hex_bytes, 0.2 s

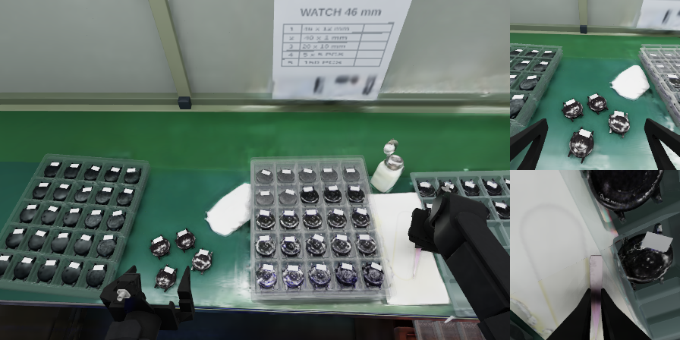R 354 694 245, 1 100 0, 91 -1 -42, 10. L -193 587 158, 3 38 93, 100 -2 -2, 99. Camera 670, -2 84 55, 100 3 0

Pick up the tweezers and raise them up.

8028007DB800800800FFF80D83980B7E780280A020
